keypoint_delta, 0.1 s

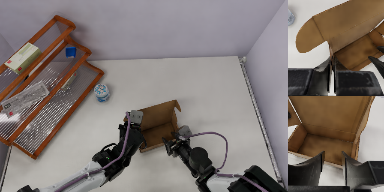R 111 857 259, -53 23 82, 84 1 54, 43. L -27 809 271, 21 50 84, 98 -4 -22, 5. Camera 918, 1 89 46, 100 -1 0

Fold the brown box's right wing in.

R501503500498506496505505501 L526501501434506510442505496
